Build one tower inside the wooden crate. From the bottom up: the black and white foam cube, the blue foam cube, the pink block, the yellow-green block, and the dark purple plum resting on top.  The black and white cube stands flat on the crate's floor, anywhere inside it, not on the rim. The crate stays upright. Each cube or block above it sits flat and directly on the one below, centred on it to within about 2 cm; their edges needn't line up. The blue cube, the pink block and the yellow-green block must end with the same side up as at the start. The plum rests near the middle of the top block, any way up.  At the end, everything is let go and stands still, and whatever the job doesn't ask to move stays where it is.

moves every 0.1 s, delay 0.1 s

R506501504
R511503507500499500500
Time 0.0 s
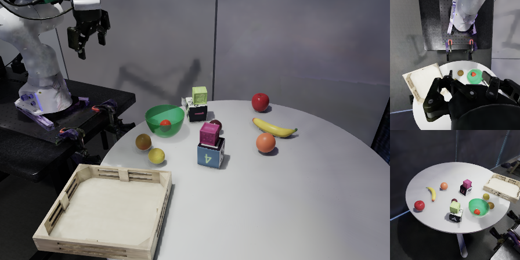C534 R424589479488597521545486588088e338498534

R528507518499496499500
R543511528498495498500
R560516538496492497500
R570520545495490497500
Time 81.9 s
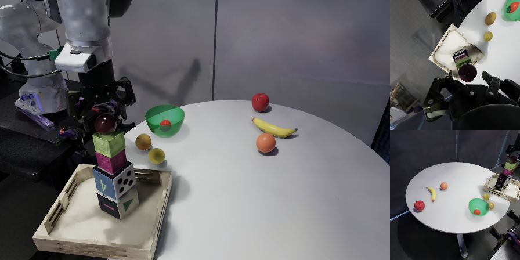C534 R448608408500600500586500552088e383501503

R494437507
R492428508
R485438514
R480451520
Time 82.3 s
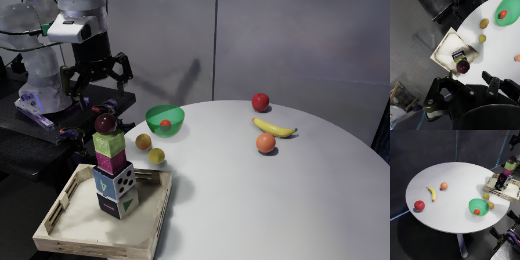C534 R448592410502600501585498553088e379499506

R479470521499502503500
R479482521499503503500
R483493516498503503500
R487499512498502503500
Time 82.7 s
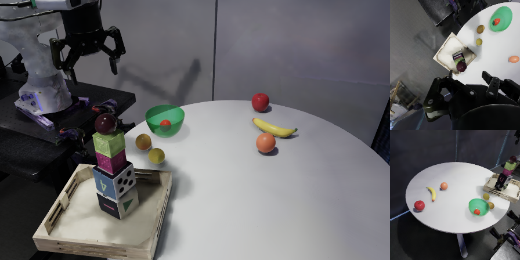C534 R444580414502600501585497553088e373497510

R489502509498502502500
R491502507498502502500
R492501506498502502500
R492500505498502502500
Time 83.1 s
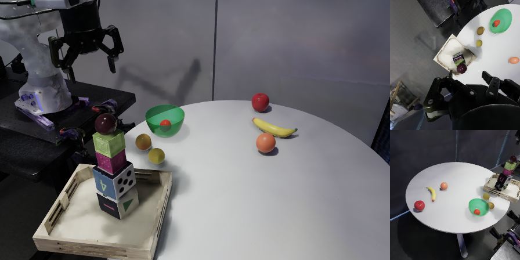C534 R443581415501600501585498553088e371497511

R494499505
R497499504
R499499502
hold
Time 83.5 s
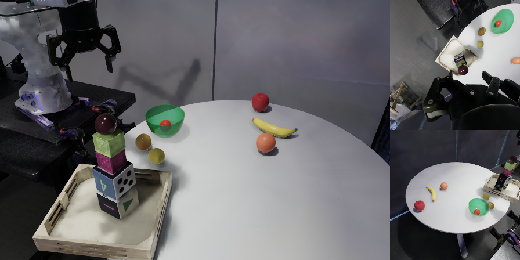C534 R441581416500600500586500552088e370496512

R501501498
R501502498
R501501498
R501501498
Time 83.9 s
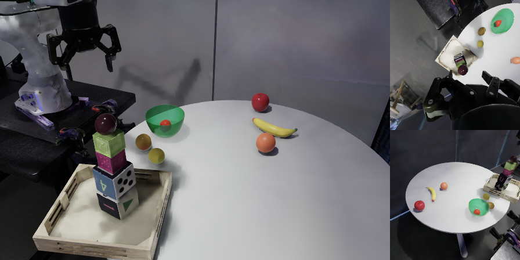C534 R441581417500600500586500552088e370496513

R501500498
R500500498
R500500498
R500500498
R500500498
R500500498
R500500498
R501500498
R501500498
R501500498
R501500498
R501500498
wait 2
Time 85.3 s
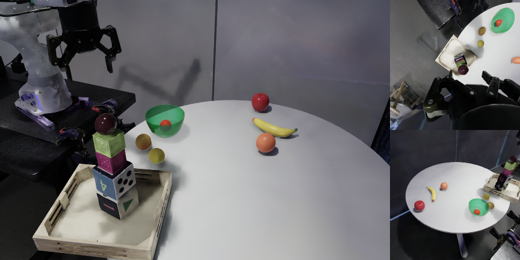C534 R441581416500600500586500551088e370496512

done
